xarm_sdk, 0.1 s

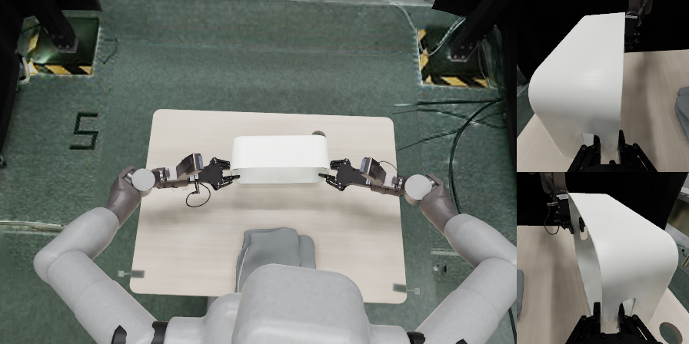R 468 -127 133, 27 91 -30, 96 -25 12, 20. L 456 127 127, 22 -93 -30, -97 -20 -12, 20. Camera 33 49 1286, 35 1 -94, 4 -100 0
right.set_servo_cartesian([468.5, -127.2, 133.1, 158.4, -71.0, 96.1])
right.set_gripper_position(241)
left.set_servo_cartesian([456.2, 127.0, 127.0, -158.8, -71.3, -98.7])
left.set_gripper_position(246)

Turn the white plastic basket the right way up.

right.set_servo_cartesian([467.7, -130.3, 132.3, 185.7, -71.4, 68.1])
right.set_gripper_position(101)
left.set_servo_cartesian([459.5, 128.2, 131.8, -186.0, -72.3, -69.7])
left.set_gripper_position(114)
